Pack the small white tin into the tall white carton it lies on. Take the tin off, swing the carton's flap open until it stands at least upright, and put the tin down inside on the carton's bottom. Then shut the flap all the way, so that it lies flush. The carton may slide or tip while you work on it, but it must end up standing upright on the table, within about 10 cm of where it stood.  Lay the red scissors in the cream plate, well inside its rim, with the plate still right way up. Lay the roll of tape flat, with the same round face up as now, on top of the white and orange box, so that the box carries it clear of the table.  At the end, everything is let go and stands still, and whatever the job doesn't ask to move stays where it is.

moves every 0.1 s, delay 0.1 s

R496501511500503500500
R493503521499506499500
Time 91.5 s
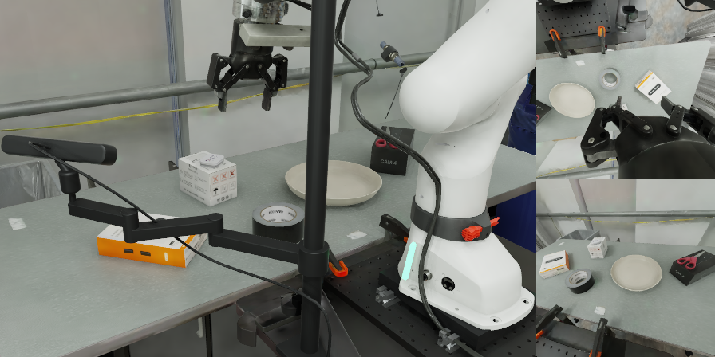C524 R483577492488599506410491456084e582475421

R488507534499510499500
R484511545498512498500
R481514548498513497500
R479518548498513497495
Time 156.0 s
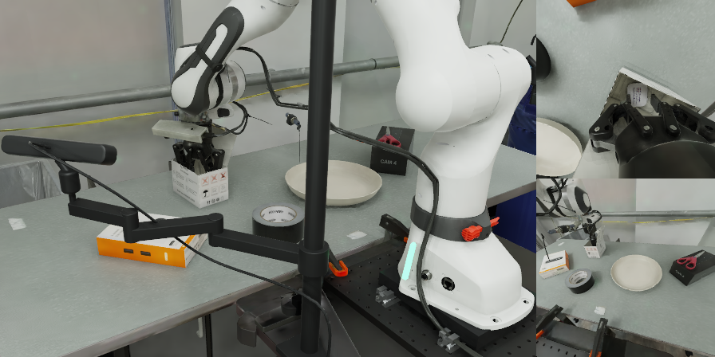C524 R452644561501600500411501546047e523508497

R504466496
R505455494
R506450493499497501500
R507451490498494503500
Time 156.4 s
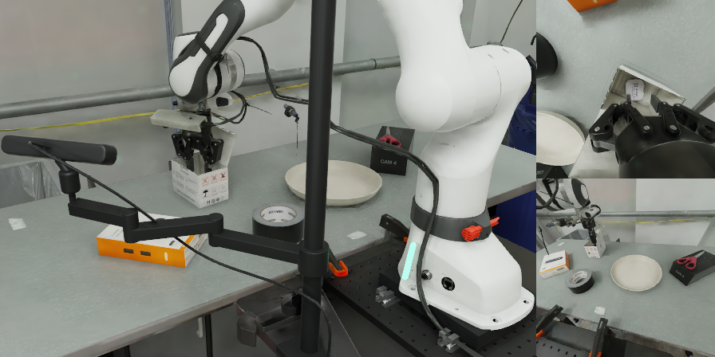C524 R451636562502600501411501546047e525504495

R507456489497486506500
R507462488496480508500
R508465490496477510500
R509466491496475511500
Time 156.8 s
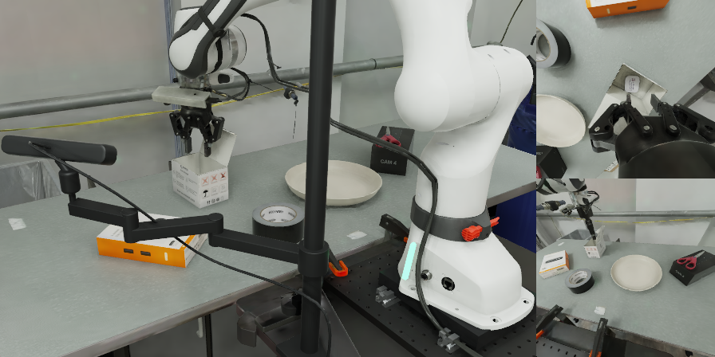C524 R451623562498600501406498534047e530497492

R509466492496474511504
R508466492496473511500
R509466493497473511506
R509466494497473512500
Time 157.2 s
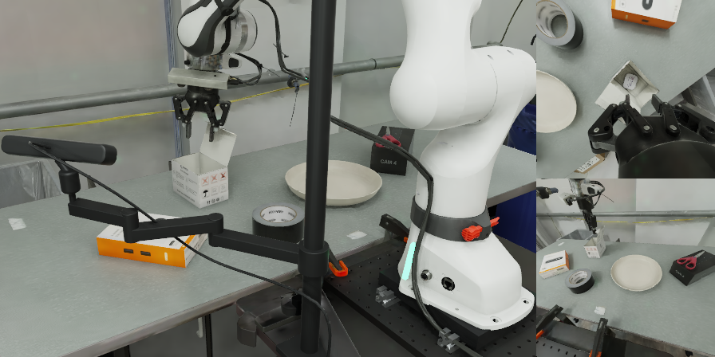C524 R453614563490599497401490510051e537493492

R510466496497473512500
R511466498497474512500
R513468501498474511500
R513470504498474512500
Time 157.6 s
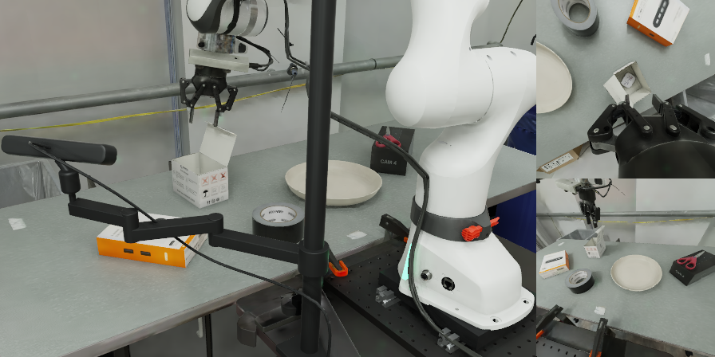C524 R456604564482598491403481485053e543489491

R515475508498474512500
R516480513498473512500
R515492515498474513500
R512501515497476513500
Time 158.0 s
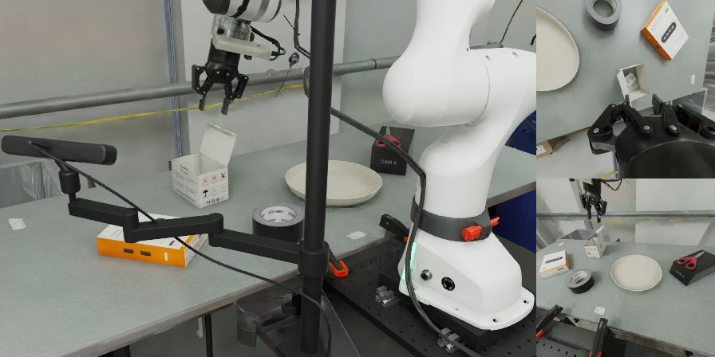C524 R463597567478596484413473458053e548488493

R505507512497481511500
R499512510498487509500
R494512507498492508500
R492511505498494507500
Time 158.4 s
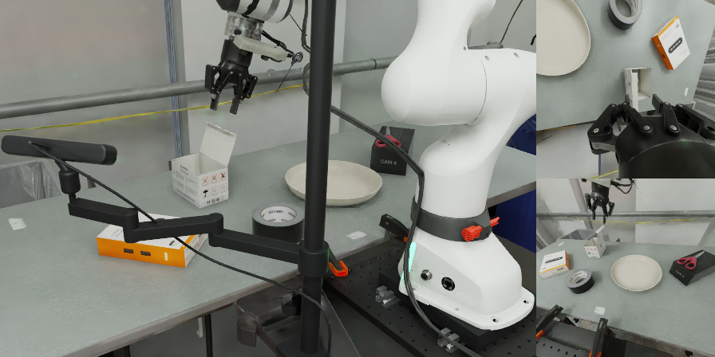C524 R468601570476595479422468446053e551490496

R493508505499496507500
R494507506499496507500
R495506507499497506500
R495506507499497506500
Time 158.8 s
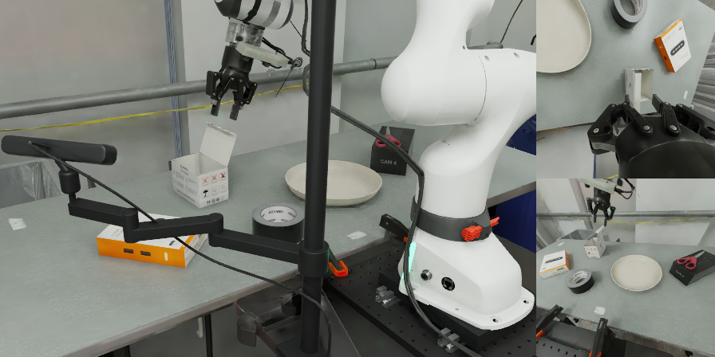C524 R468603570475594477424467444053e551492498

R495505507500498506500
R494503506500498506500
R494501506500499506500
R493499506500499505500
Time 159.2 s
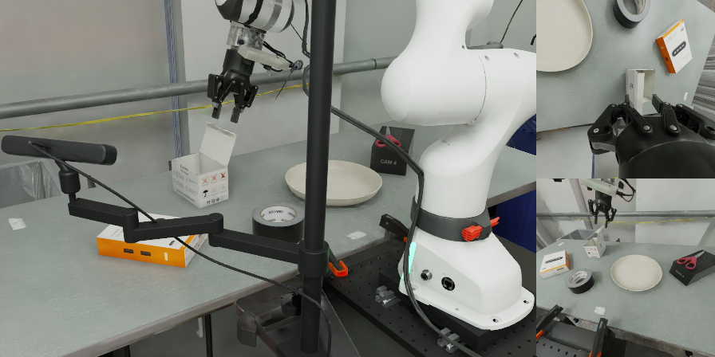C524 R468605570475594476425466443053e551493499

R493498505500499505500
R493498505500499505500
R493499504500499505500
R494499504500500505500
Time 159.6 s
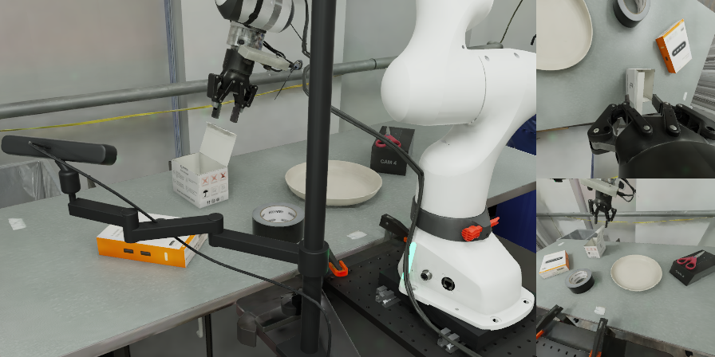C524 R468605571474594476426465442053e551494500

R496500504500500504500
R497501503
R498501502
hold
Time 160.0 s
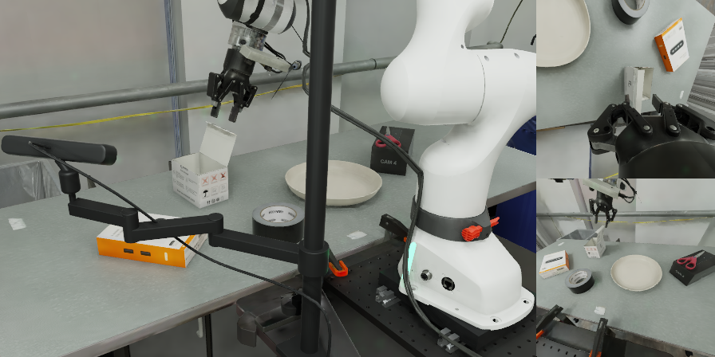C524 R467605572471593476428462442053e552494501

hold
hold
hold
hold
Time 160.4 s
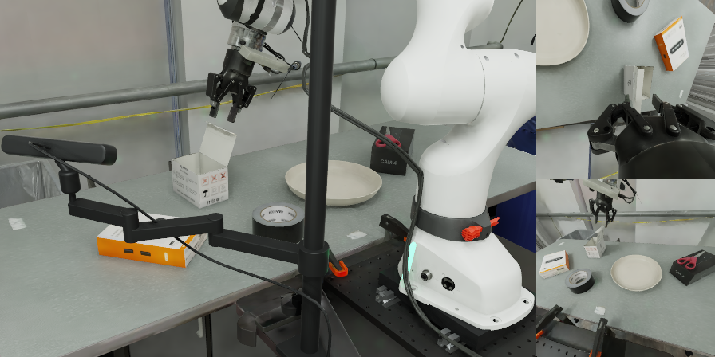C524 R466605572470592476428462442053e552495501

hold
R498507497500502499500
R495514494
R492523491
R490530489
R493525491
R497516494500503498500
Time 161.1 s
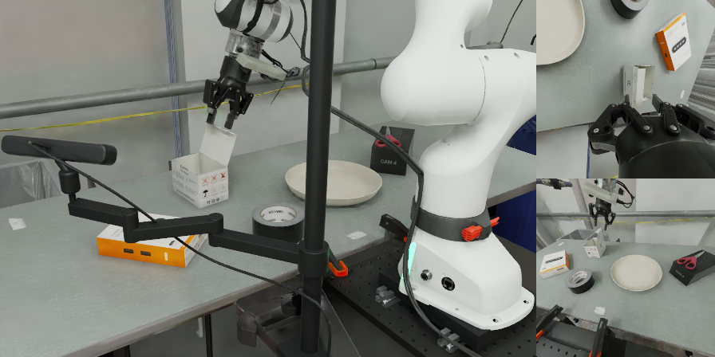C524 R463611570469592476428461442053e551496502

R501508497500503498500
R503502499501502498500
R503501499501502498460
R503501498500502498460
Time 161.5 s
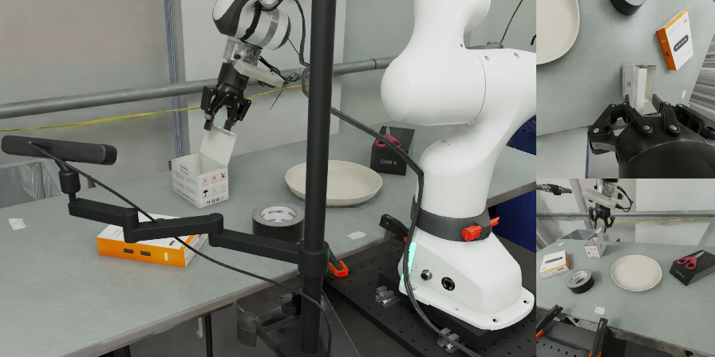C524 R463613570469592476428461443049e550497503

R504501497500502498460
R504501498500501498461
R503500498501500498471
R502498499501500499480
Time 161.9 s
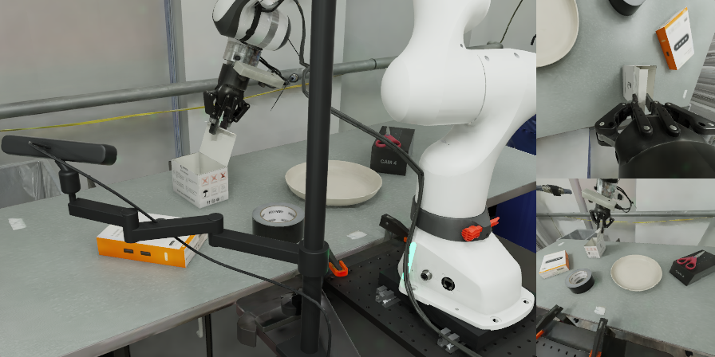C524 R463614570469592476426461444019e550497503

R502498499501500499484
R502498499501500499484
R502498500500500499484
hold
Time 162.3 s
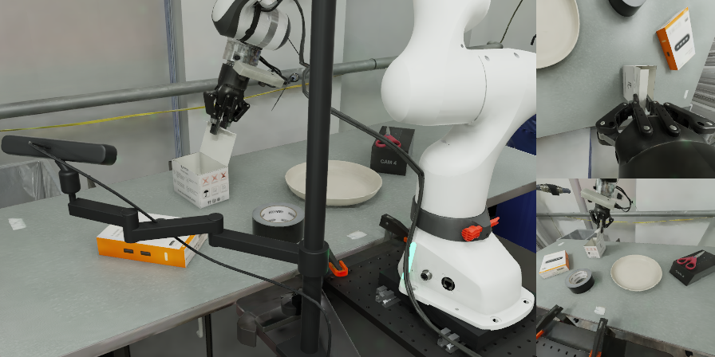C524 R463613569470593477426462444017e550497502

hold
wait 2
R497499497504499494490
R494497495509499488490
R490496492513499483490
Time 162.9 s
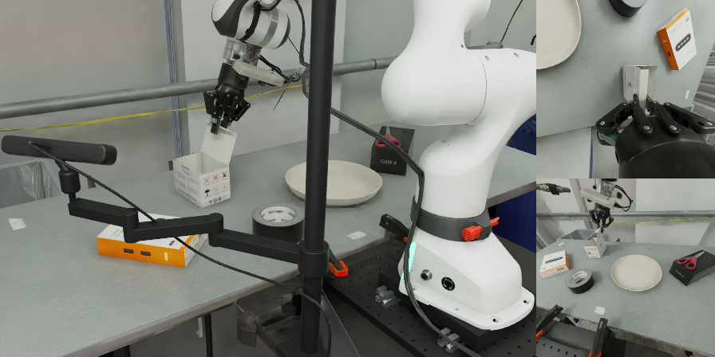C524 R464613569475595480424467443017e548496501

R486495490515499481490
R486497489516500481490
R488500490516500481490
R491503491516500481490
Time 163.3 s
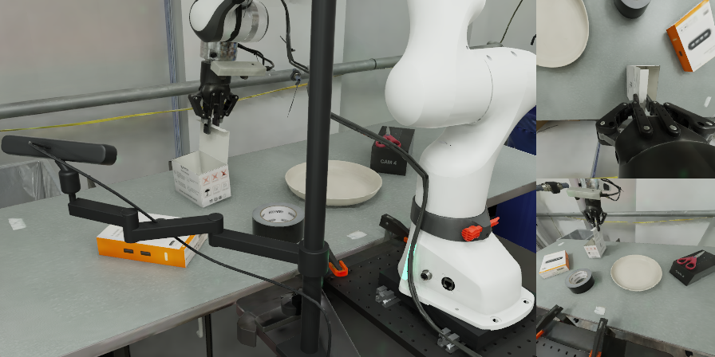C524 R459611567492599493421489440017e541494495

R492506492516500481490
R493507492515500480490
R492507493514501480490
R491508494514501479490
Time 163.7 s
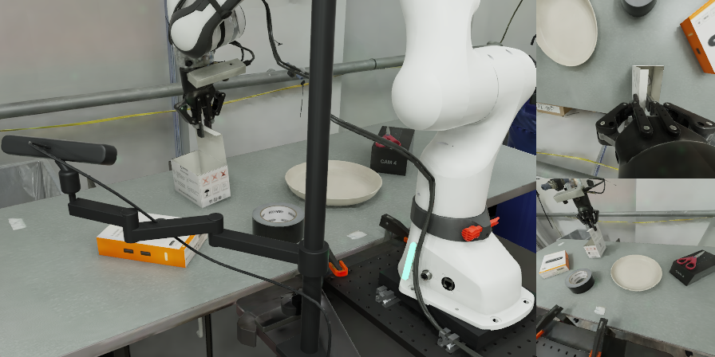C524 R456612563511599510422515440017e533493489

R489510496514500479490
R487514499515500479490
R486517500515500479490
R489517503510501485490
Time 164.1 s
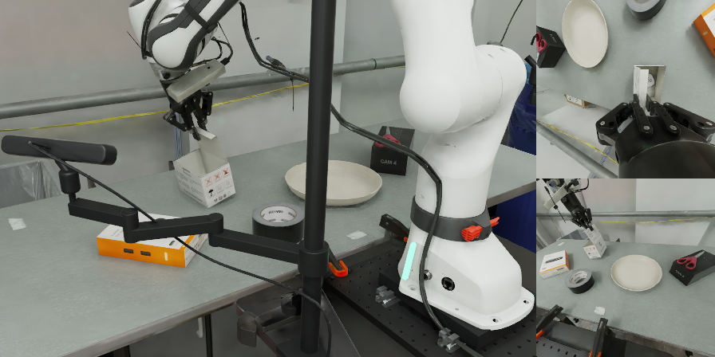C524 R454612559533590527428543445017e524496484

R491515506505501490490
R494513508502501495528
R496512508500501497528
R497511507500500498527
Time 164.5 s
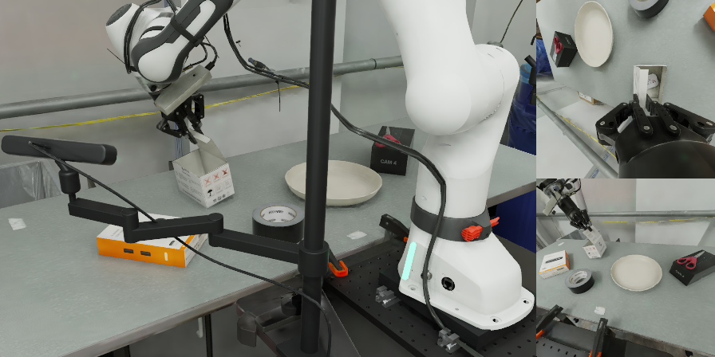C524 R453613559539587531431550448026e518500483

R497510504499500498518
R497509503499500498509
R497507502
R497504500
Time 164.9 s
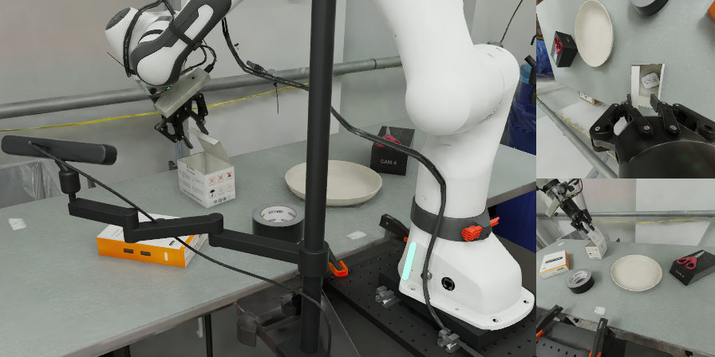C524 R453615561541586531431551448045e517502484

R498501499
R499499498
R500497498
R501498499
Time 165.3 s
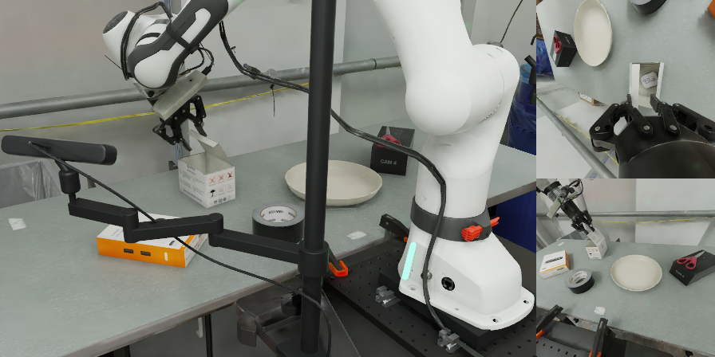C524 R451616561541586531432551448045e516503485

R502498499
R497502495500499500508
R491506491500499500508
R487515487498499503514
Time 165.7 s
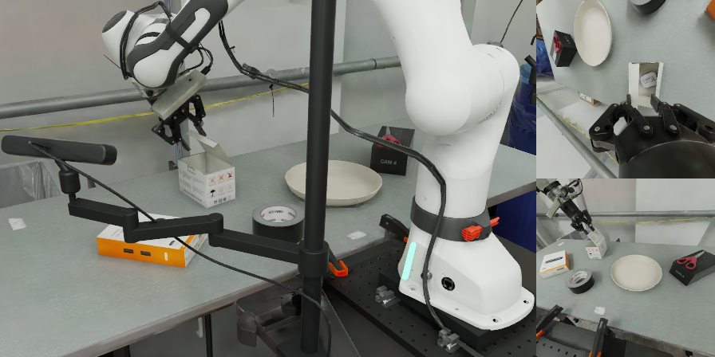C524 R450616560541586531432551448053e516504485

R485524486496500505508
R484528488493501510508
R483530489490501514500
R485529490488502516500
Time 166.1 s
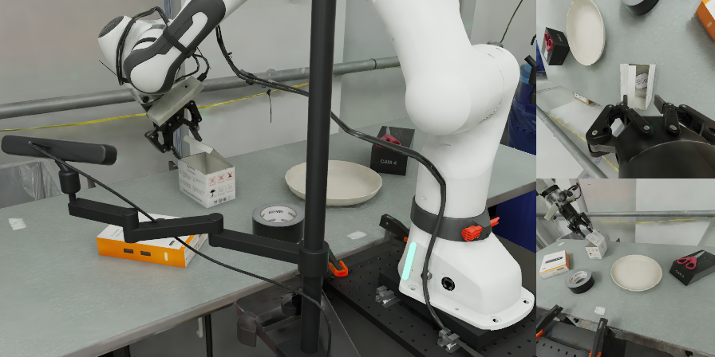C524 R446622556536589528430545445063e516505486

R488527490488501516500
R492520491491501512500
R494518491493501509500
R494517490495501507500
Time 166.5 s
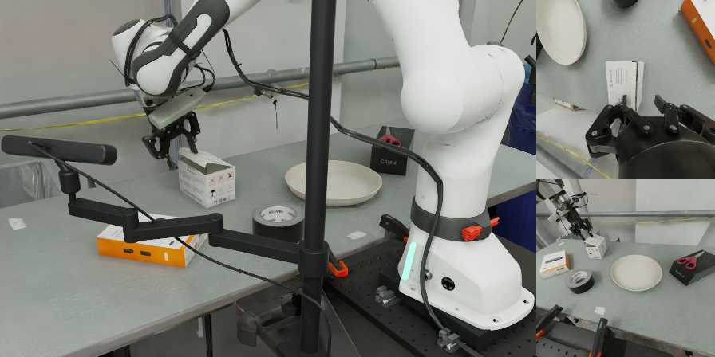C524 R444627556527594520425534442063e517506490

R494517489495500506500
R494516490496500506500
R496513492496500505500
R497512493497501505500
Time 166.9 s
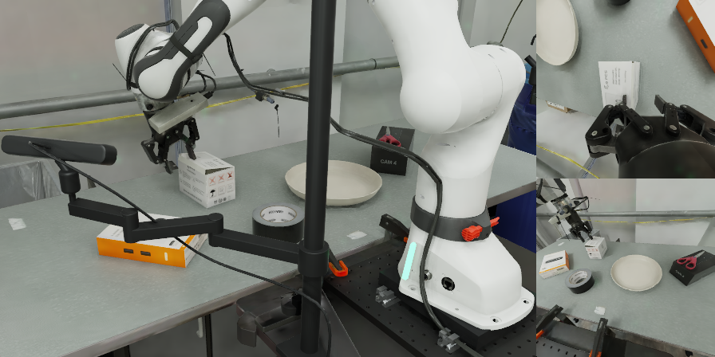C524 R442630554524595518425530441063e517507491

R498512494497501504500
R499512494497501504500
R499513495498501504500
R499511495498501504500
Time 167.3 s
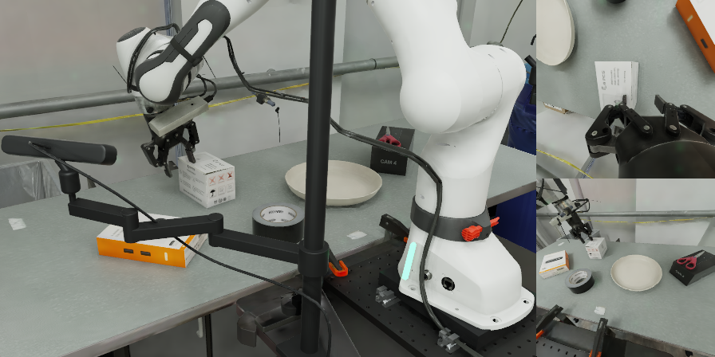C524 R442632554523596517424529441063e517508491

R499509495498501503500
R500507495498501503500
R500507495498501503500
R500507495498501503500
R500507495498501503500
R500507495498501503500
R500507495498501503500
R500494495498501503500
R500482496498501503500
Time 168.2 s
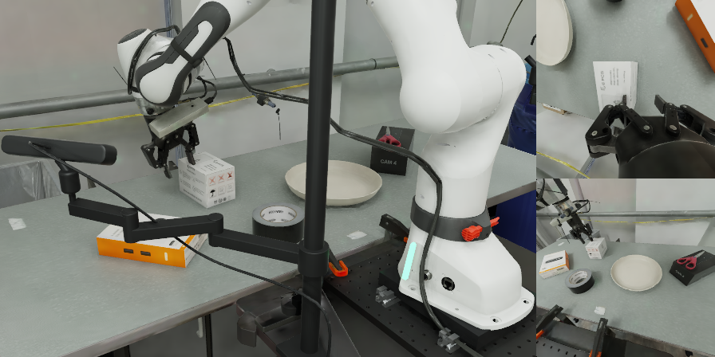C524 R442633554523596517424528441063e517508491

R513477501498503503500
R527473507499505504500
R540473511499507503500
R549478512498508503500
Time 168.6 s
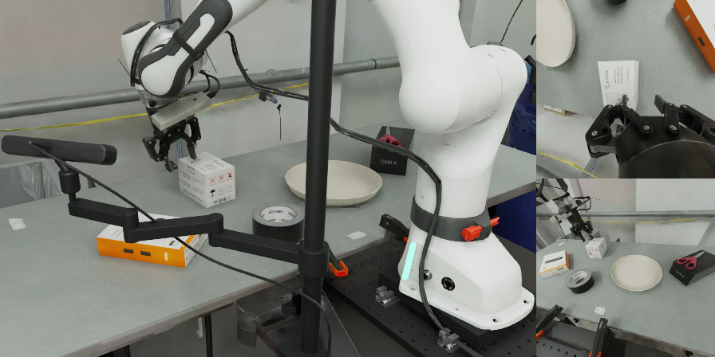C524 R444629556521597515422526444063e520506491

R552483512498508504500
R552487511499508504500
R541490506499507504500
R540490505500507504500
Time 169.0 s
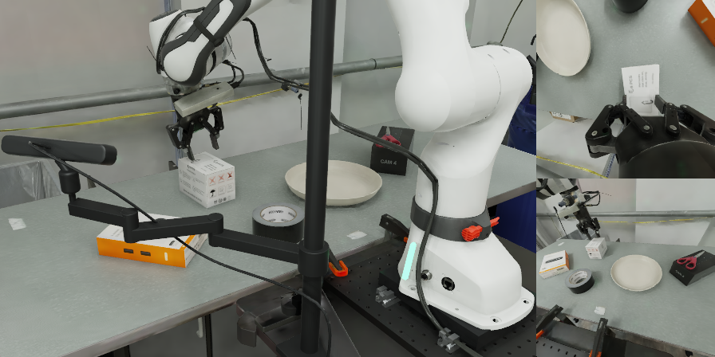C524 R457625562520597512417524450063e527500492

R541490506500507504500
R545489509500508504500
R539490507500506503500
R540490508500507504500
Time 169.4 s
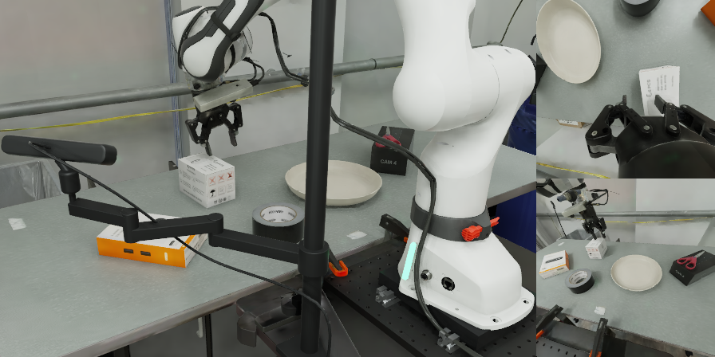C524 R470623567519598510413522457063e533495492

R541491508500507504500
R545491510500508504500
R537491508500507504500
R538491508500507504500
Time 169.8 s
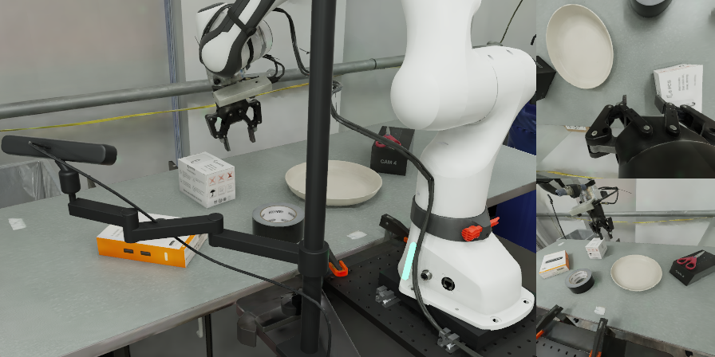C524 R481622571518598509409520463063e538492492

R539491509500507504500
R544491511500508504500
R536492508500507504500
R538492509500507504500
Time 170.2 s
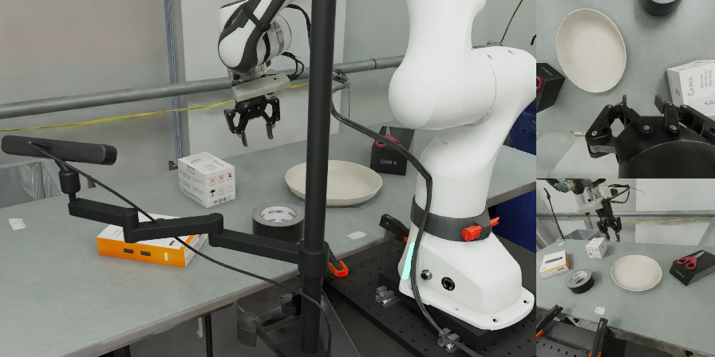C524 R491622575517598507407518468063e541491492

R539492509500507504500
R542492511500508505500
R535492509501507504500
R536492510501507504500
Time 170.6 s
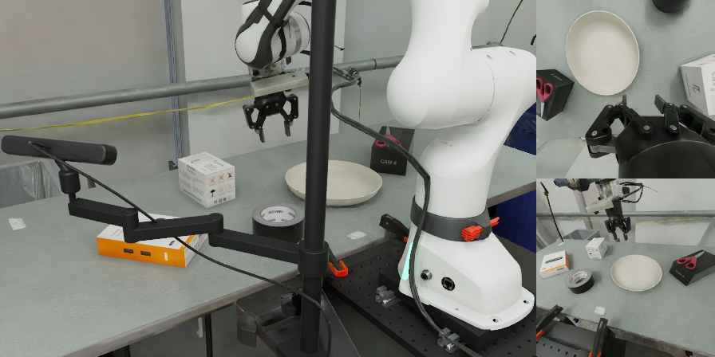C524 R504621580515599505404515476063e546489493

R538492510501507504500
R541492511501508504500
R535493509501507504500
R536493510501507504500
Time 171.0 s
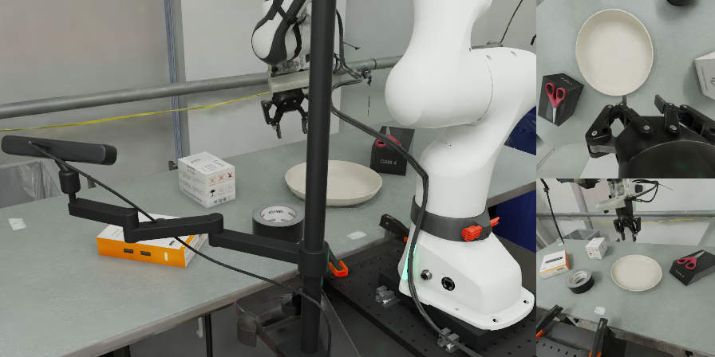C524 R515620585513599504402514483063e550489493

R537493510501507504500
R541493512501508504500
R534494510501507504500
R535494511501507504500
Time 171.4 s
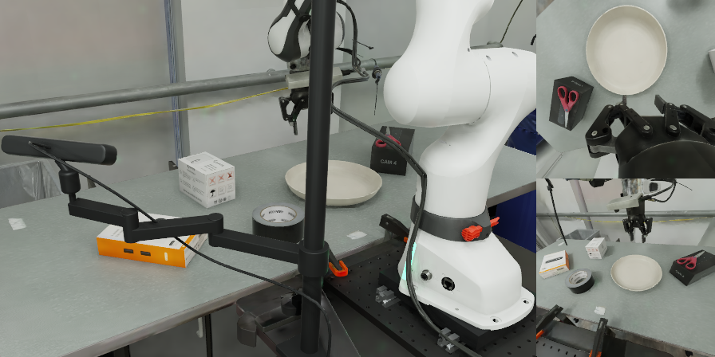C524 R525620588512599503401512489063e553488494

R536494512501507504500
R540494515501508504500
R532494513501507504500
R534494516501507504500
